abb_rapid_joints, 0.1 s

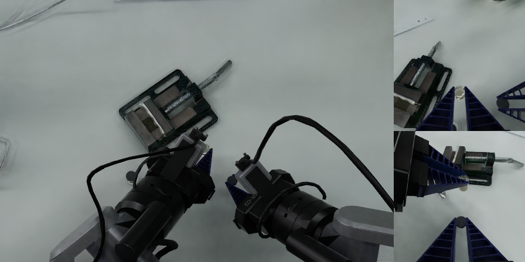R joints -37 -58 69 -120 -9 36 -38, 350 -53 63, 52 55 -65, 70 -72 -5, 18. L joints -18 29 -42 -112 7 45 68, 408 -5 82, 66 -51 -56, -61 -79 0, 19. Camera 189 20 1012, 26 -1 -96, -5 -100 0
T_ROB_R: MoveAbsJ [-36.9,-58.0,69.4,-120.2,-9.2,35.6,-37.8], vmax, fine, tool0;
T_ROB_R: g_MoveTo 18.0;
T_ROB_L: MoveAbsJ [-17.6,28.8,-41.9,-111.6,7.1,44.8,67.6], vmax, fine, tool0;
T_ROB_L: g_MoveTo 18.7;

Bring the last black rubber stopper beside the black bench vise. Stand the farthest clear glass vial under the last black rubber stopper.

T_ROB_R: MoveAbsJ [-30.3,-59.2,66.2,-117.9,-1.6,26.6,-37.6], vmax, fine, tool0;
T_ROB_R: g_MoveTo 10.2;
T_ROB_L: MoveAbsJ [-17.7,28.0,-45.2,-109.0,8.1,41.1,70.7], vmax, fine, tool0;
T_ROB_L: g_MoveTo 11.7;
